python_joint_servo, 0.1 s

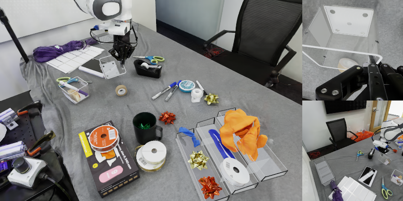R joints -7 30 10 -108 -5 130 92, 599 28 121, -14 3 -99, 99 2 -14, 3. Camera 269 -720 609, 40 62 -67, 81 -58 -5
arm.servo_j([-0.123, 0.522, 0.172, -1.883, -0.085, 2.267, 1.613])
arm.gripper.move(0.003)

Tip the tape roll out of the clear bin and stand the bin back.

arm.servo_j([-0.066, 0.524, 0.062, -1.835, -0.193, 2.128, 1.830])
arm.gripper.move(0.000)
